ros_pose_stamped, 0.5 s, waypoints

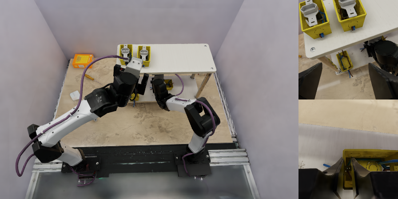R 443 -144 125, 94 0 -35, 5 -99 12, 14. L 290 -2 389, 91 -28 -30, -32 -94 -11, 86. Camera -166 -26 983, 50 -6 -87, -7 -100 3
right_pose: {position: {x: 0.4430, y: -0.1441, z: 0.1250}, orientation: {x: 0.821, y: 0.053, z: 0.568, w: 0.036}}
right_gripper: {position: 0.0138}
left_pose: {position: {x: 0.2901, y: -0.0018, z: 0.3890}, orientation: {x: 0.788, y: -0.163, z: 0.591, w: 0.052}}
left_gripper: {position: 0.0856}

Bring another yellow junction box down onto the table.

right_pose: {position: {x: 0.3187, y: -0.1394, z: 0.1296}, orientation: {x: 0.822, y: 0.033, z: 0.564, w: 0.069}}
right_gripper: {position: 0.0000}
left_pose: {position: {x: 0.2413, y: 0.0809, z: 0.3049}, orientation: {x: 0.762, y: -0.404, z: 0.463, w: 0.203}}
left_gripper: {position: 0.0860}
